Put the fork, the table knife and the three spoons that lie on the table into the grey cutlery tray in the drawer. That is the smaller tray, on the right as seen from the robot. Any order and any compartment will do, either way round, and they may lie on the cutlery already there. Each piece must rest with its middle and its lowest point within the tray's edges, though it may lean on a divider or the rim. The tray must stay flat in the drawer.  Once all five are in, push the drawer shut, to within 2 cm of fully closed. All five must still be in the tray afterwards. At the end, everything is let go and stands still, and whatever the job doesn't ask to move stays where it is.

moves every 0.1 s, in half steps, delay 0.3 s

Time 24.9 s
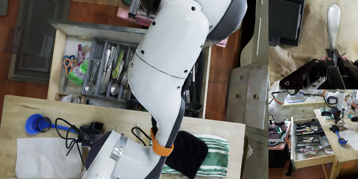C589 R477680191500600499600500499009e530589297

R504482520
R504490518
R504494518
R503492516
R503492516
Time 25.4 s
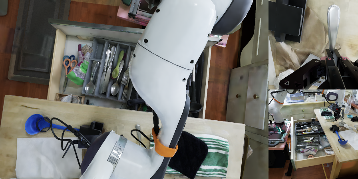C589 R478673192500600499600500498009e531586299

R503492516
R504494513
R504496511
R504498507
R503500503
hold
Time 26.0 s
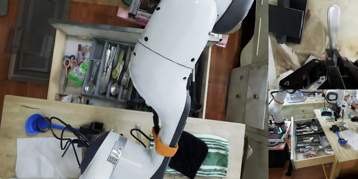C589 R478673193500600500600500499009e531586299

hold
R497502497
R497502497
R497500497
R499500496
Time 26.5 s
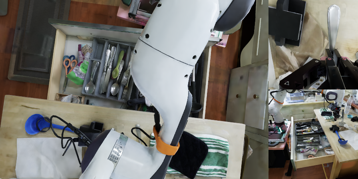C589 R478672194500600500600500499009e531584300

R499500496
R499500496
R499500496
R499500496
R499500496
R499500496
R499500496
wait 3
R503502522
R508500546500504500491
R518500595502506499491
R526496639502510499491
R534490678502512499491
R542488705500514500491
R549486719500514500491
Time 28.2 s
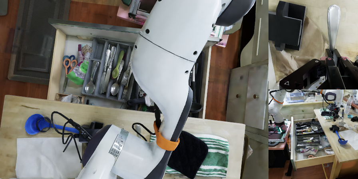C589 R479674200500600500600500497009e533579306

R553488725498516501491
R555492724498516501491
R556496721498516501491
R553516712496516501491
R551536704496518501491
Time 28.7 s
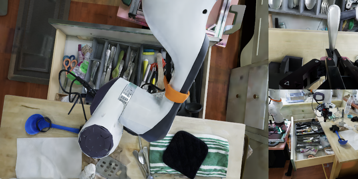C589 R484672234500600502600500490009e541564328

R543578675496516499491
R537614650496512499491
R527648605496508501491
R518670568
R506674538
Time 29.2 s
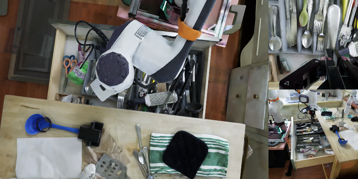C589 R491681268500600501598500482009e549558348

R495674518
R487652506
R485632499
R483602493
R484578488
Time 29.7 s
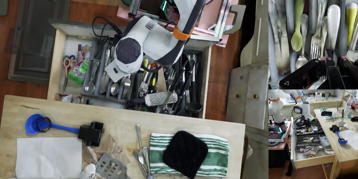C589 R495710277499600499598501481009e545560341

R483556487
R483542487
R482530491
R483522493
R483516493
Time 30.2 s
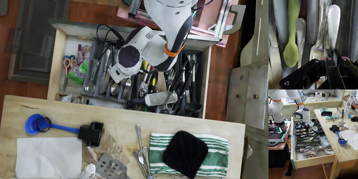C589 R495723278499600500598501481009e537565327

R483512493
R484510495499502498514
R484510495499502498513
R484510495499502498513
R486510496
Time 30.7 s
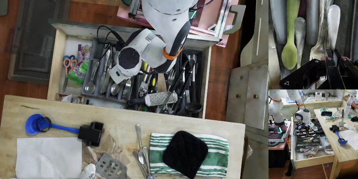C589 R495726277499600501598501481009e536566324

R491508499
R497506499
hold
hold
R503496501
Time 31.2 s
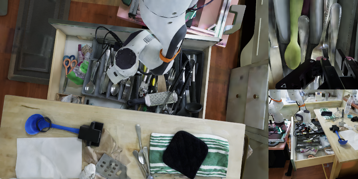C589 R493727277500600500598500480022e535567323

R503496501
R501496502
R501496502
R501496502
R501496502
R501496502
R501496502
R501496502
R501496502
R501496502
R501496502
R503496501
R503498503
R503498503
R503500503
R503500503
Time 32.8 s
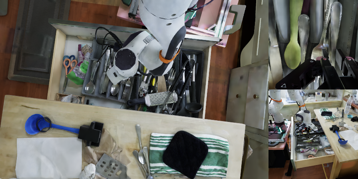C589 R493727276500600500598500480022e534567323

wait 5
R500476500
R500450500
R503402495
R505362488
R514330470
R519312456
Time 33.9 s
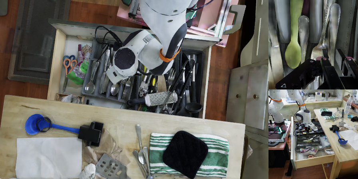C589 R493723277501600501598499480022e538565328

R526310437
R526316423
R528344392499500504500
R528374365499496504500
R527420336497488505500
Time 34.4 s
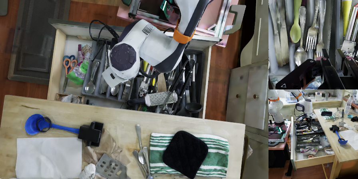C589 R496691269502600499598498481022e548558346

R526458313497484503500
R526494299496482499500
R524520286497482497500
R522534281497480497500
R520540275496478499500
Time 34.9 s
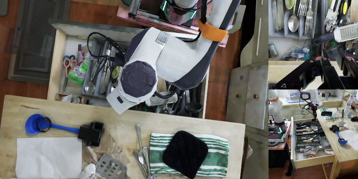C589 R503670244499600493599500490022e551558347

R520540273495478497500
R522538273493476498500
R524536272493476498495
R524536274493476498495
R524536293495480497500
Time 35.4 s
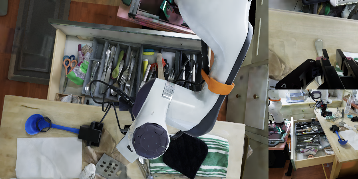C589 R509671213500599489600500501022e546564326

R522536308495482497500
R514536348497486497500
R510534381497488499500
R504532421499492498500
R502528449
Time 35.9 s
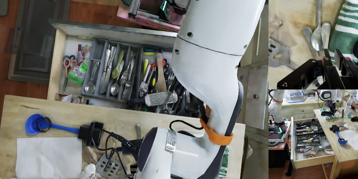C589 R514672178502599483599500515017e542578304

R502524466
R504522473
R506524479
R507526481
R505524482
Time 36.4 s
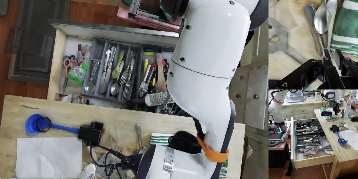C589 R514673171503598483598500518017e540585296

R502518487
R501508491
hold
R500494500
R501494504
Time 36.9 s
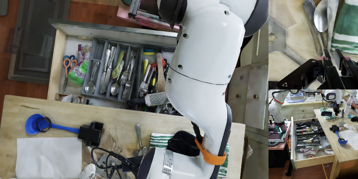C589 R514677168504599483598500519017e540588294

R499496504
R500498506
R500498506
R500498506
R500498506
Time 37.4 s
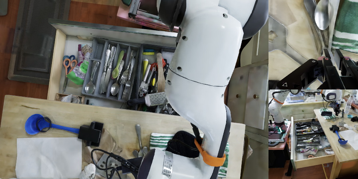C589 R514676167504599483598500519017e540589293

R500498506
R500498506
R500498506
R500498506
R500498506
R500500506
R499500504
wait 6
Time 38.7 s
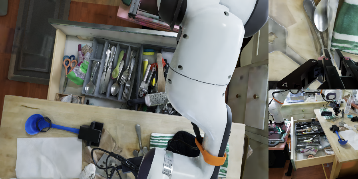C589 R514676168504599484598499519017e540588294

R503512495
R504522492
R504534492
R505542488
R503542484
R502542480
R502536479
R502530479
R502522479
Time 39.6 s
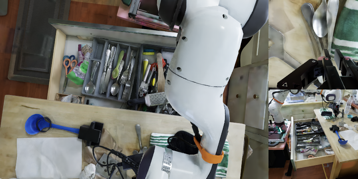C589 R515680170504599485598499519017e540588294

R502518479
R502514480
R502512480
R502512480
R502512480
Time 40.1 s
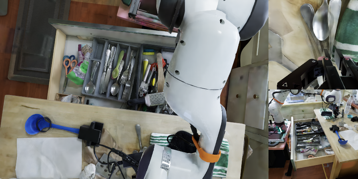C589 R515684170504599485598499518017e540590293

R503512482496498501483
R501510485498498501483
R501504489498498501487
R499500492500500500494
R498500494500500500494
R498500494500500500494
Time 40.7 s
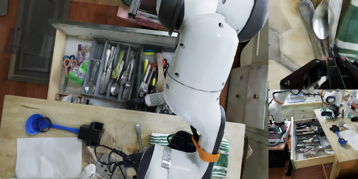C589 R515685168504599483598500519006e540590292

hold
hold
hold
R499500504
R500490506
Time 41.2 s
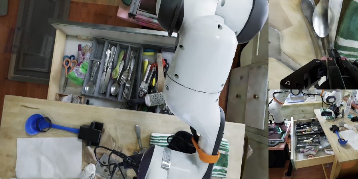C589 R515685167503598483598500519006e540591292

R500478506
R501456508
R501436510
R501422516
R504414524
R505424528
R503438528
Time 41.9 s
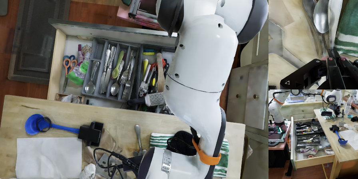C589 R515682166503598482598500519006e540591292

R502458527
R502474525
R501484523
R501486523
R500486521
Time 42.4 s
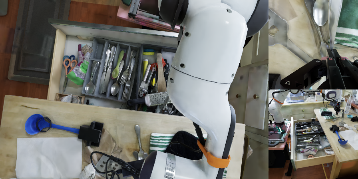C589 R515672166503598482598500520006e540588294

R500486521
R500486521
R502488518
R500492515
R501498510
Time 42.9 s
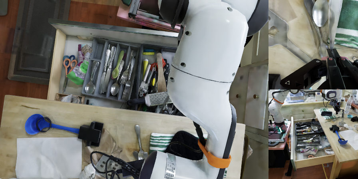C589 R515671167504598483598500520006e540587294

R501502504
R502504499
R501504496
R498502494
R498500494
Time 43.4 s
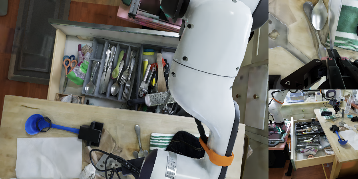C589 R515670170504599484598500519006e540585296

R498500494
R498500494
R498500494
R498500494
R498500494
R498500494
R496500495
R496500495
R496502495
R499502496
R499502496
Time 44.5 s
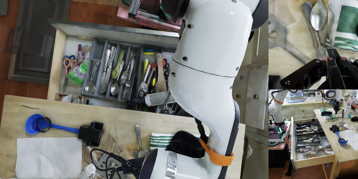C589 R515670170504599483598499519006e540585297

R490502520501502502494
R482502542500504500494
R467502586500510500494
R457500627500514500494
R449494670502516499494
R450490697502518499494
R451488713501520497494
R454490718499520498494
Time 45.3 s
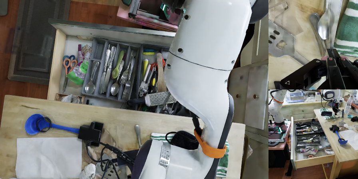C589 R508672179502598483599501514006e540579303

R459492719499520496494
R460494716496518495494
R461494712496518495494
R460494708496518495494
R460498704494518496494
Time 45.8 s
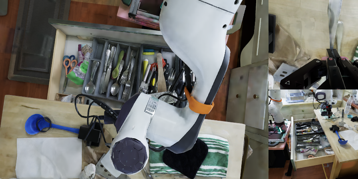C589 R494671212498599485600502500006e542566324

R461502699494518496494
R464526690494520496494
R468550681494522496494
R477592650495516497494
R485626624495508497494
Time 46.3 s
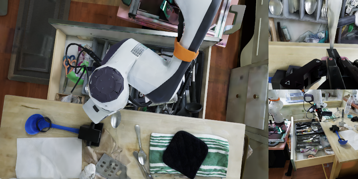C589 R482671246496599485599502487006e547559342

R498658585
R504676553
R503680528
R499680515
R496656506
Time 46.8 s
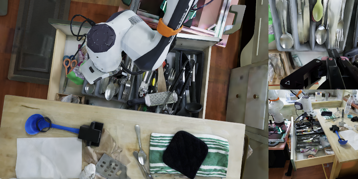C589 R478689267496599484598501480006e546559347

R494632500
R489598497
R484574497
R483550499
R484538501
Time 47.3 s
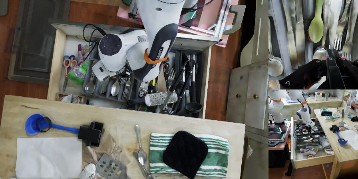C589 R480719270497599484598500480006e535566327

R485526500
R488518502
R490512503
R492508502
R493506504498500501514
